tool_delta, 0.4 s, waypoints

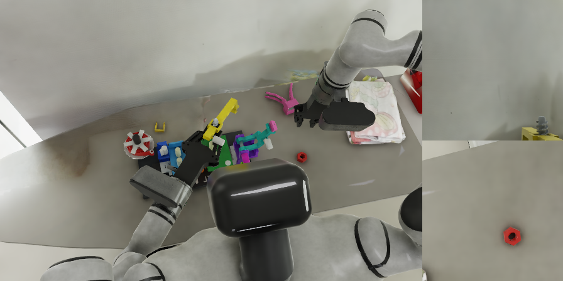R 235 760 463, -5 99 10, -100 -5 2, 26. L 3 699 395, 48 0 88, 88 0 -48, 22. Camera 870, 0 88 48, 100 0 0

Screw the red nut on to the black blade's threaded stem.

R526494491505511493499 L500500500500500500478
